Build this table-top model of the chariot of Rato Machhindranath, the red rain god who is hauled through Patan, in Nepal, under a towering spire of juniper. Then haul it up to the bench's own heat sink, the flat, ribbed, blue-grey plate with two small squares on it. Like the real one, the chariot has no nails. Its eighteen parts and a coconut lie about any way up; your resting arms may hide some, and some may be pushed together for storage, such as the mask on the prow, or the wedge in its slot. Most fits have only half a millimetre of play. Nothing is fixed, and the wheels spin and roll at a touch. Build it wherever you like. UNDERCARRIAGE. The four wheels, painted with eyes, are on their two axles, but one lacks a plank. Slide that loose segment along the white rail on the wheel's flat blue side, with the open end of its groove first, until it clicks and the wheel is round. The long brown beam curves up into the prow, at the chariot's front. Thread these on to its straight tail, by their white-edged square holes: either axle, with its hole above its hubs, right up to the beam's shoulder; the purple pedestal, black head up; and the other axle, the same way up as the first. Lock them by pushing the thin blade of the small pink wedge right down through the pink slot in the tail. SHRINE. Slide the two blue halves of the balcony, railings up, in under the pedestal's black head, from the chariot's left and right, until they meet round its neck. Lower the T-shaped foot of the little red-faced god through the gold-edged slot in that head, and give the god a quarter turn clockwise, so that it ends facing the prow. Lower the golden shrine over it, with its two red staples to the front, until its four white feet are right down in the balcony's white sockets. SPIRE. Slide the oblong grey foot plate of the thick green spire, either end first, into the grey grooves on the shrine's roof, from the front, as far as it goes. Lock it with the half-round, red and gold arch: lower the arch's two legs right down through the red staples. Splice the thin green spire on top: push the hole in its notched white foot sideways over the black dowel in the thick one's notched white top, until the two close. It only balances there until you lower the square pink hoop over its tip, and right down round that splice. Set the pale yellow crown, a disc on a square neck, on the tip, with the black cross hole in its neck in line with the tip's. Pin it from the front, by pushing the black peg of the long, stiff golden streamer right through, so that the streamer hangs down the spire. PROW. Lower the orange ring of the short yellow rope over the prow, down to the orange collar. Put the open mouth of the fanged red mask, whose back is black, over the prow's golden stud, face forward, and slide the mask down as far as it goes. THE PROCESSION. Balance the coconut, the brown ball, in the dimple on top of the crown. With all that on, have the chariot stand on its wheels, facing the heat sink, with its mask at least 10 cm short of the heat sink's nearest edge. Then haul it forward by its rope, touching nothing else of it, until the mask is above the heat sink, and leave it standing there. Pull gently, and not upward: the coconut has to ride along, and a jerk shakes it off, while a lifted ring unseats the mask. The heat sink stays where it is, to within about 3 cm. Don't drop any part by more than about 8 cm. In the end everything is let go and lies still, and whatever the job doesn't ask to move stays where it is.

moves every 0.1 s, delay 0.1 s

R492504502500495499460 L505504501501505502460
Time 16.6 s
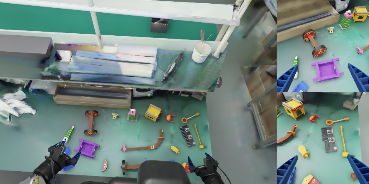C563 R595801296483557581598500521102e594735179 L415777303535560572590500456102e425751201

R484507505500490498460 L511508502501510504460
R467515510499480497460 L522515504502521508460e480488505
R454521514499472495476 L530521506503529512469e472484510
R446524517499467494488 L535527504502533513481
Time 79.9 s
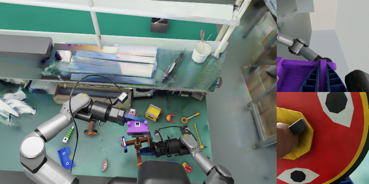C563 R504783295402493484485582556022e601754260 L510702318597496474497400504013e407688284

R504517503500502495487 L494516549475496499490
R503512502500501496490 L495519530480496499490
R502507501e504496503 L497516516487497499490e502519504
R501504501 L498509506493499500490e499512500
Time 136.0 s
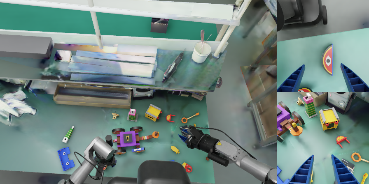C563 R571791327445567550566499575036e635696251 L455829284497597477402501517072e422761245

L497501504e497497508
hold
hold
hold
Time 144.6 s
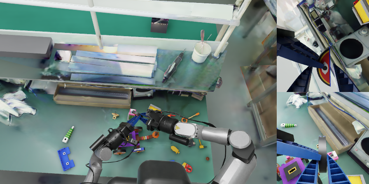C563 R507771347425550544548495587016e608696289 L505770346567508574458586528042e438768231

L472502483503496512500e479489478
L471505487505495520500
L467504493509494528500
L465506497510493533500
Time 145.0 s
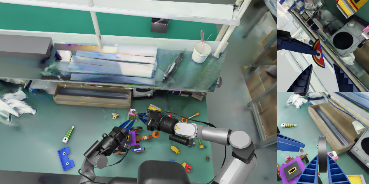C563 R507771347425550544548495587016e608696289 L494771340560518578438573530042e432765223

L466505499510494534500
L466505499510496534500
L466505498510498534500
L467506497510499535500
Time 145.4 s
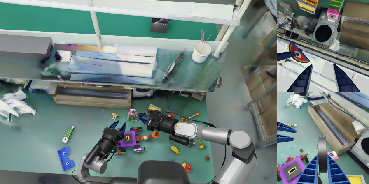C563 R507771347425550544548495587016e608696289 L480774339541533585410529532042e434764217

L467506498510501536500
L469506497509502535500e481489493
L468506497509504535500e477486494
L470506497509506535500
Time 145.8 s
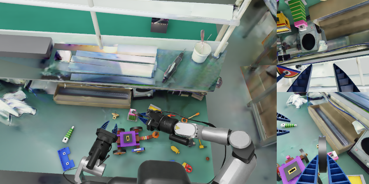C563 R507771347425550544548495587016e608696289 L466776338524539589409476534042e429760213

L468507497508506535500
L468508497507507535500
L468508497507509535500
L467507498507510535500
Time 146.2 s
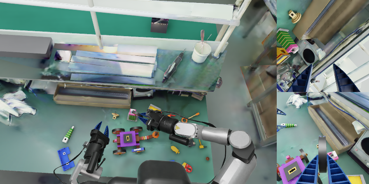C563 R507771347425550544548495587016e608696289 L454778336514538591437432538042e420753211

L467507497506511535500
L467507497506512534500
L467507497505513534500
L467508497504514534500
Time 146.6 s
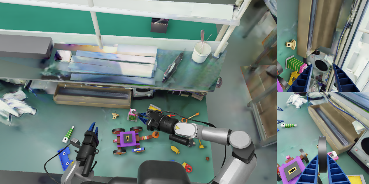C563 R507771347425550544548495587016e608696289 L442780335511536593485408537042e410743210

L467507498504515534500
L467507498504516533500
L467507497504517532500
L467507497503518533500
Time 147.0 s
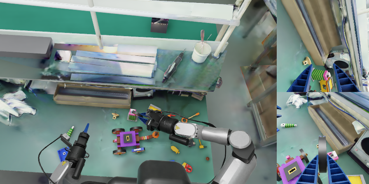C563 R507771347425550544548495587016e608696289 L428783334515537591544414528042e401730212

L466507497502518532500
L467506498501519531500
L466507497501520531500
L467506498501521531500
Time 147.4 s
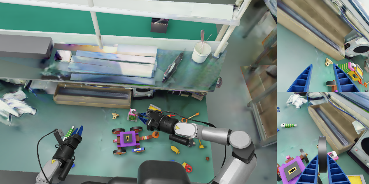C563 R507771347425550544548495587016e608696289 L417786332521544587579439511042e396721215

L466507498500522530500
L467506498499522529500
L468505499499521527500
L470504499499521526500
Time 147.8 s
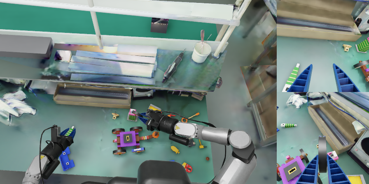C563 R507771347425550544548495587016e608696289 L404789330527556578596477483042e392715220

L477503500499516519500
L485501501499510512500
L493500501499505505500
L497499501
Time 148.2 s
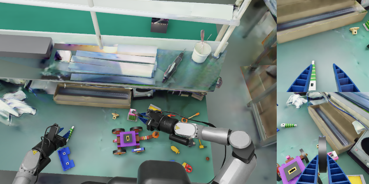C563 R507771347425550544548495587016e608696289 L397790330528564571593499464042e391712224

hold
Le501504497
Le501504497
hold
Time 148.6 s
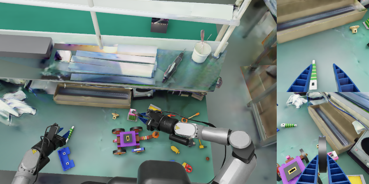C563 R507771347425550544548495587016e608696289 L396790330529565571593499463042e391712225

hold
R495504493499497495490
R489507486497494491490
R485516471496487482490
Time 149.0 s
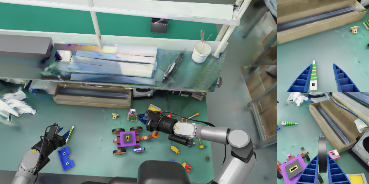C563 R506772345426553541546495589016e605692290 L396790330529564571593499463042e391713225

R486527459496482478490
R492516473497487482490
R502525464495487479490e475486506
R504523471494488481490e480492506
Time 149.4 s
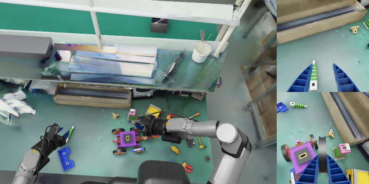C563 R502779336434569530532490594016e593682295 L396790330529564571593499463042e391713225

R512538455491481472490e471495509
R528553443488477466490e475506510
R542565432486472461490e477517512
R553571424483471461490e485527511
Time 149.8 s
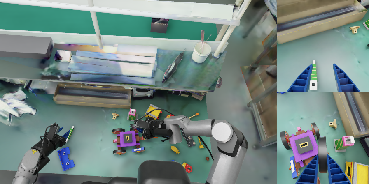C563 R506786332446580525523485596016e588682296 L396790330529564571593499463042e391713225

R560572421481471463490e490535510
R551561433483477472490e495537508
R534544456489486483490e499534505
R511523484496496494490
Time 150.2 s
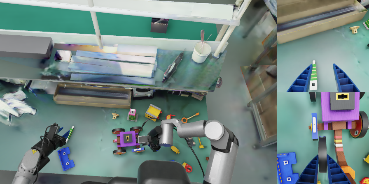C563 R525808312478598501491497600016e585690299 L396790330529564571593499463042e391713225

R498512497
R498505501
R500502501e505509499
Re506508499
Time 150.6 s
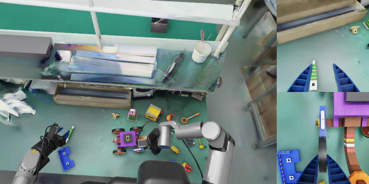C563 R526812309481598498488500599016e584696300 L396790330529564571593499463042e391713225

hold
hold
R501501502
hold
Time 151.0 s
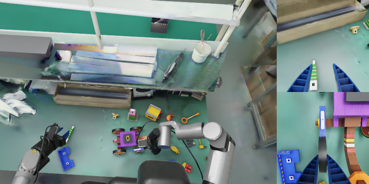C563 R526812309481598498489500599016e586697300 L396790330529564571593499463042e391713225

hold
hold
hold
L505500499503496497540
L510499499505492494540
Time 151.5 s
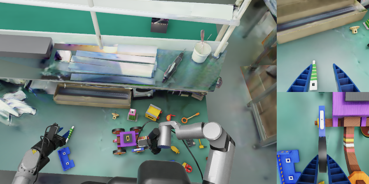C563 R526812309481598498489500599016e586697300 L396790330528563572593499464048e392714223

L521499497509484487528
L528497497512478482508
L535501494511475477500
L536501495510473476500
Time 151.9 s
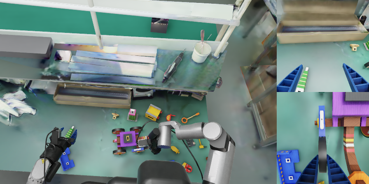C563 R526812309481598498489500599016e586697300 L404789330518547586598485487082e397723213

L539502495508473475500
L540501496506473473500
L540502496502474472500
L541504496499475472500
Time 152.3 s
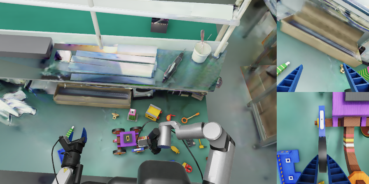C563 R526812309481598498489500599016e586697300 L418789329495534594584451522082e409738205

L542505497496476471500
L543505497494478469500
L544505497491481469500
L544506497488483468500
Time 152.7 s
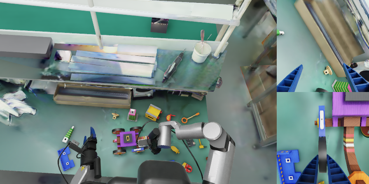C563 R526812309481598498489500599016e586697300 L433792327479546586545426550082e420751208

L544506498486487468500
L543507498484489468500
L541507499482493469500
L541506500482497469500
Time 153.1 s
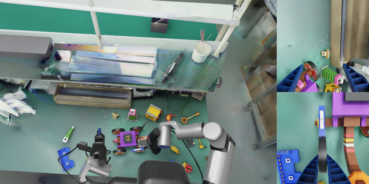C563 R526812309481598498489500599016e586697300 L450797325492571570498430572082e428762219

L538508499480501470500
L537510498479503470500
L535510499479507472500
L535512498479511472500
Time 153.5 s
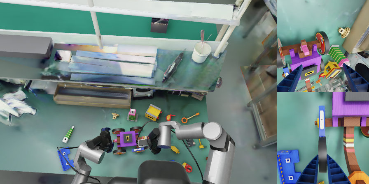C563 R526812309481598498489500599016e586697300 L468801324530584546474461588082e428765234

L533513498480513475500
L531513498481514477500
L523509499487512483500
L514506500491508489500
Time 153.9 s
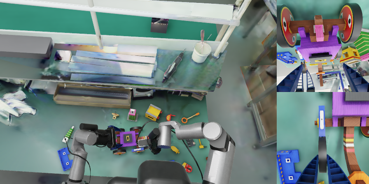C563 R526812309481598498489500599016e586697300 L481807323564575515484494599082e428764248

L508503499496505495500
L503501499
hold
hold
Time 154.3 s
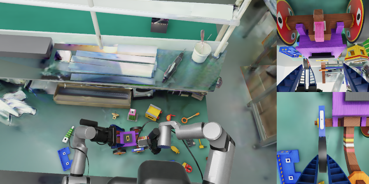C563 R526812309481598498489500599016e586697300 L484808323570571508489500599082e429764254

hold
L505503498
L508507498499500499500
L513512499
L515514500
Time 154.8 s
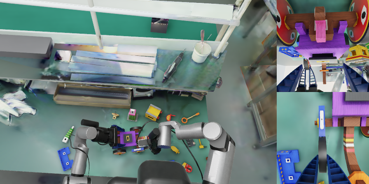C563 R526812309481598498489500599016e586697300 L486810323571570507490501599082e430764254

L514511500
L509508500
L504504501
L502502501
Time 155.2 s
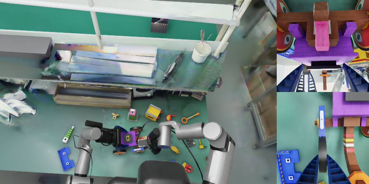C563 R526812309481598498489500599016e586697300 L491814323571570507490501599082e433766254

hold
hold
hold
L500500500501500500467
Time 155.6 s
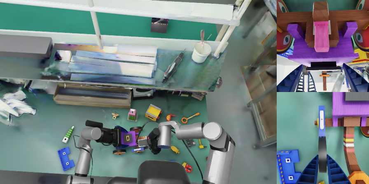C563 R526812309481598498489500599016e586697300 L491814323571570507490501599082e433766254

L500500500500500500467
L500500499500500500478
L500500499500500500493
L500500499500500500493
